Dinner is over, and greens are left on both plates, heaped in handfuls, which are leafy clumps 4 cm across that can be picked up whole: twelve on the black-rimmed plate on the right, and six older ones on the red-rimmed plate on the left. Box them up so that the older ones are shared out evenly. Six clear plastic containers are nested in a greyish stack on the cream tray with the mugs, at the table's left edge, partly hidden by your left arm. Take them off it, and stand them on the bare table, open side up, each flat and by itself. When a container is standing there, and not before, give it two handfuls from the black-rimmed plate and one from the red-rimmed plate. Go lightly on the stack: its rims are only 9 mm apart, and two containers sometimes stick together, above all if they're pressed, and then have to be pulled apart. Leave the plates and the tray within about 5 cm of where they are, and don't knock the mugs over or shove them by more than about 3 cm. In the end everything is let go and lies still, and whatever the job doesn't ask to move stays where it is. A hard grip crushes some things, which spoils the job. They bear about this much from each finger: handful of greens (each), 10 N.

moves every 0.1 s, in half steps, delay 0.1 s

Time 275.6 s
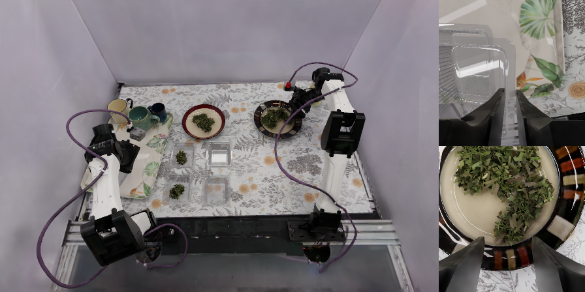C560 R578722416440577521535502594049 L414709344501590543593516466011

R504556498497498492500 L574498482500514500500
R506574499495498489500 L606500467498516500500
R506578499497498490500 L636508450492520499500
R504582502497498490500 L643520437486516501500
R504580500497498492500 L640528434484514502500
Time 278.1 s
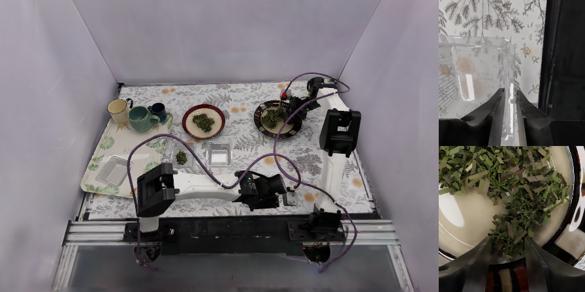C560 R578736417442579522534499594034 L536725314540590514500516401011

R506478499502502498500 L495530506
R506440503512502497500 L491526505502500504522
R503402506521502496500 L487528505501500506522
R493360507531502495500 L486528503501500508518
R485320510541504494500 L484528502501500508500
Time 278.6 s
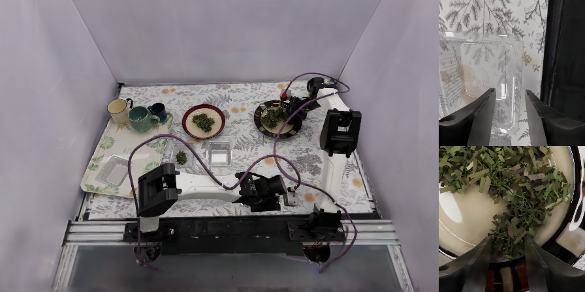C560 R579735416444580522534498594034 L537726314543589515501516401031

R453314507532528499500 L484510502501500508500
R425326502522552504500 L488484503
R394358497511570509500 L489438505
R380386493503582512500 L487400507
R384400492499590514500 L452390521502486498500
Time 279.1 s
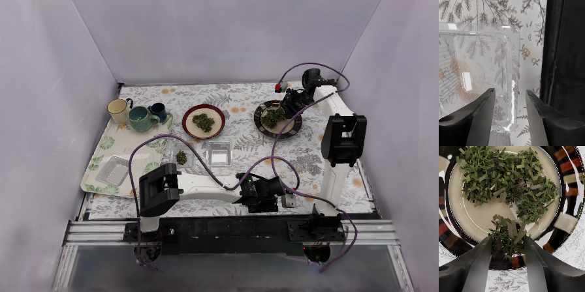C560 R570718412455582534552492585034 L535727314539591514499516401032

R392398495501596514500 L408398533502474496500
R410396497504592515500 L352426545502460498500
R422392498508586515500 L323456554500450502500
R445392508514568516500 L315480555500446504500
R460390514516552516500 L319490555500444504500
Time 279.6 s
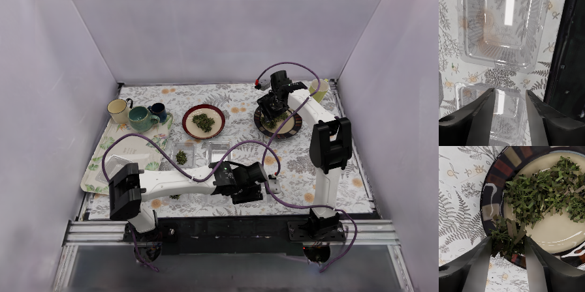C560 R550716406476588541584498554034 L517713319539590520513516402032

R476398518518534516500 L321492554502444504505
R484410516519522514500 L324490552502446502505
R486418515519512512500 L324490550502446502505
R484420514519506512500 L322492546500448504500
R480420514519502514500 L323496542499452506500
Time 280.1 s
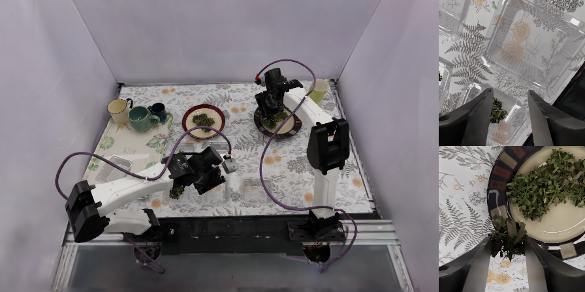C560 R549713406484588544593498538034 L484712331531589532545516412037

R480420516521502514500 L323500538497456506500
R480424516521500512500 L326504532495460506500
R485436510517500510500 L330504528493464505500
R487454509513498507500 L338502525494468503500
R491480507508498505500 L344504526494472503500
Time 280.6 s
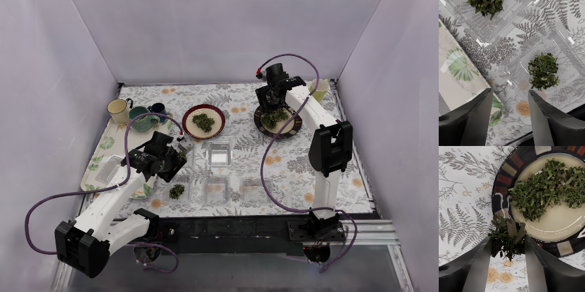C560 R547704407482584551593499536034 L448711342515589543575518436037

R495504506 L348502526494474501500
R496514504 L352500533496476500500
R498514502 L361492542500476498505
R500516500 L368484550506476499505
R500516500 L398494548510484499500
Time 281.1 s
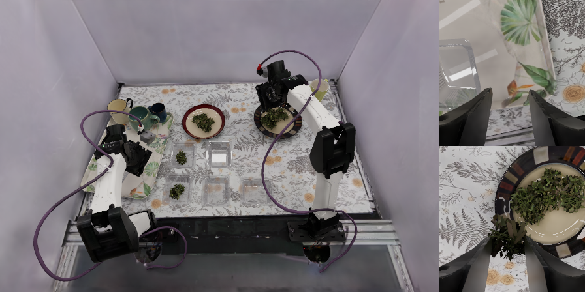C560 R546701408480582554593499536034 L417715346503592538590514459040

R502516498 L421506544512490501500
R502518498 L456516532512498501500
R502518496 L477518526510500501500
R504516496 L492510515510502499500
R504516496 L497506508506502499500
